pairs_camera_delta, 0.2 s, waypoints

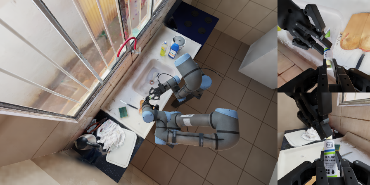R 89 53 1240, -82 56 8, -53 -82 22, 26. L 60 71 1193, 0 -30 95, -25 92 29, 15. Camera 1474, 0 -27 -96

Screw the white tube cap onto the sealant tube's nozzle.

R: position x=+0 y=+0 z=+0 rotation rx=+0.0 ry=-0.1 rz=+0.0 grip=-26 | L: position x=-1 y=+4 z=+2 rotation rx=+10.0 ry=-2.2 rz=+15.5 grip=-15
